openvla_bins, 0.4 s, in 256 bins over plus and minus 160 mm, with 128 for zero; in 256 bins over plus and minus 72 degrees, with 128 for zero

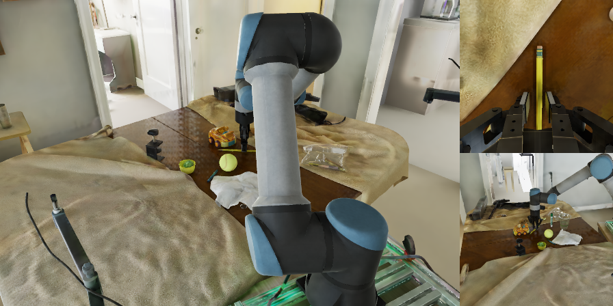R 57 -30 1323, 0 87 50, -6 50 -87, 22. Camera 652, 0 -87 -49

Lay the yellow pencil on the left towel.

128 128 128 128 128 128 65
